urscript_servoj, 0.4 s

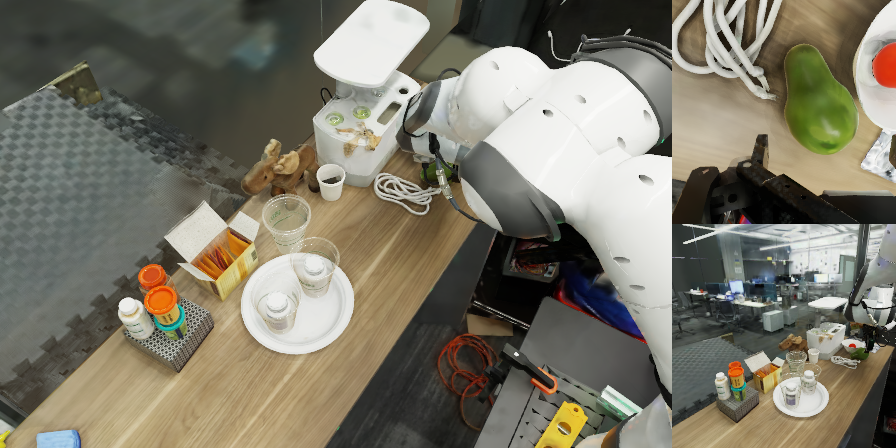R joints 0 48 -38 -112 54 162 77, 503 -440 83, 17 -28 -95, 43 -84 32, 82. Camera 242 396 978, 34 -49 -80, -82 -57 0
servoj([-0.0017, 0.8290, -0.6551, -1.9477, 0.9400, 2.8284, 1.3506])
rq_move(0)

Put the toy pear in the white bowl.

servoj([-0.0248, 0.9834, -0.6943, -1.7951, 1.0059, 2.6833, 1.7190])
